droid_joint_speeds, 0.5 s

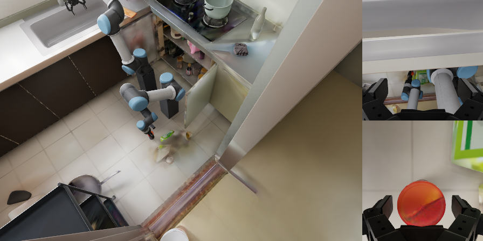R joints -182 -32 132 -179 -90 -182, -343 -308 -313, 20 0 -98, 0 -100 0, 73. L joints -255 -76 39 -26 -86 17, -247 527 496, 5 -46 -89, 100 -4 8, 85. Camera -623 -1073 1486, 30 33 -89, 75 -66 0

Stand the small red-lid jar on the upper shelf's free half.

[0.01, 0.07, -0.53, 1.19, -0.02, 0.03, 0.13, 0.00, 0.00, 0.00, 0.00, 0.00, 0.00, 0.00]
